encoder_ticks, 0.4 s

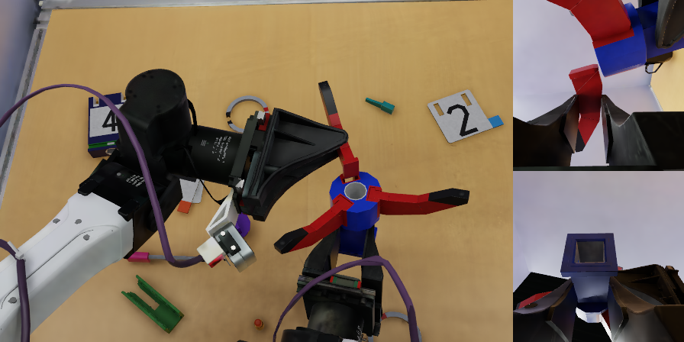R joints 78 103 74 -71 80 -85, 228 -36 232, 96 -23 -19, 21 97 -11, 31. L joints -26 86 58 20 76 101, 291 -9 302, -21 -98 -3, 6 2 -100, 24. Camera 2 -2 854, 43 12 -90, 6 -99 -10
2941,3225,2887,1236,2956,1082,31,1748,3031,2712,2273,2912,3195,24

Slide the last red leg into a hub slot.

2941,3225,2887,1236,2956,1082,16,1749,3028,2703,2277,2913,3184,12
